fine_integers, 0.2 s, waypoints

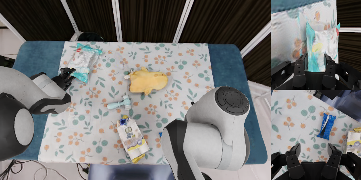R 348 -206 197, 0 0 -100, -50 86 0, 60. L 641 360 34, 78 -28 -55, 52 -19 83, 38. Camera 229 -11 842, 38 2 -92, 5 -100 0
34767,-20561,19717,8163,-30327,9,5993,64051,35964,3407,18397,12818,6941,3769

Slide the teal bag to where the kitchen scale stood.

34763,-20568,19729,8163,-30321,-1,5993,63824,35940,3540,18317,12859,6883,0
